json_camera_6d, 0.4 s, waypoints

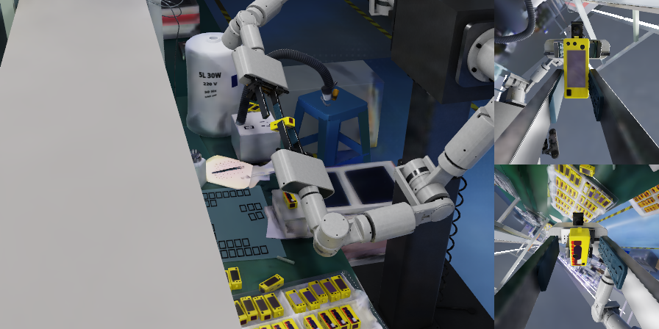R 64 -123 1598, 21 86 -46, 71 19 68, 44. L 96 -89 1558, -25 -84 49, -71 -18 -68, 24. Camera 1064, 0 -86 -52
{"right": {"position": [0.064, -0.123, 1.598], "rotation": [-0.673, 0.471, 0.570, 0.708, 0.190, 0.680], "gripper": 0.044}, "left": {"position": [0.096, -0.089, 1.558], "rotation": [-0.657, 0.516, 0.550, -0.712, -0.183, -0.678], "gripper": 0.024}}

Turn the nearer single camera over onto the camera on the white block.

{"right": {"position": [0.070, -0.102, 1.585], "rotation": [-0.666, 0.475, 0.576, 0.715, 0.183, 0.675], "gripper": 0.000}, "left": {"position": [0.096, -0.089, 1.558], "rotation": [-0.656, 0.515, 0.551, -0.712, -0.183, -0.678], "gripper": 0.000}}
